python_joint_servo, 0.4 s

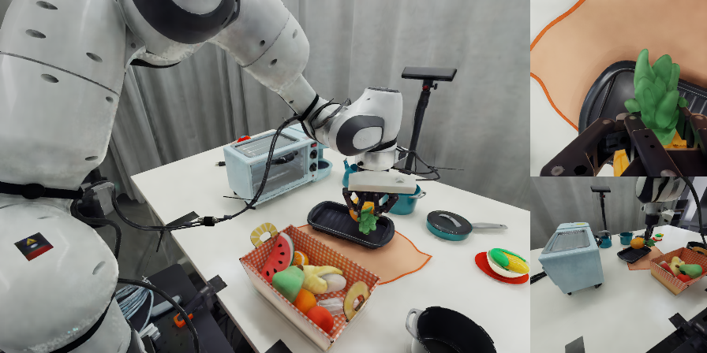R joints 21 33 -24 -107 20 138 -53, 636 -24 97, 0 0 -100, -62 79 0, 35. Camera 100 -338 561, 50 73 -48, 80 -60 -8
arm.servo_j([0.363, 0.573, -0.427, -1.876, 0.350, 2.402, -0.921])
arm.gripper.move(0.035)

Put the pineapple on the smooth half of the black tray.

arm.servo_j([0.332, 0.634, -0.398, -1.849, 0.375, 2.445, -0.944])
arm.gripper.move(0.000)
